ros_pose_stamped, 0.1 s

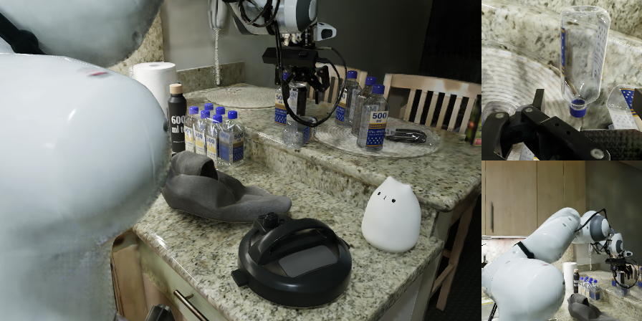R 817 139 243, 25 0 -97, -4 100 -1, 89. Camera -95 -265 501, 76 51 -41, 56 -83 0
pose: {position: {x: 0.8174, y: 0.1386, z: 0.2431}, orientation: {x: -0.018, y: 0.992, z: -0.002, w: 0.125}}
gripper: {position: 0.0886}

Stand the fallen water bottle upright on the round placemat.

pose: {position: {x: 0.8195, y: 0.1415, z: 0.2296}, orientation: {x: -0.023, y: 0.993, z: 0.004, w: 0.119}}
gripper: {position: 0.0884}
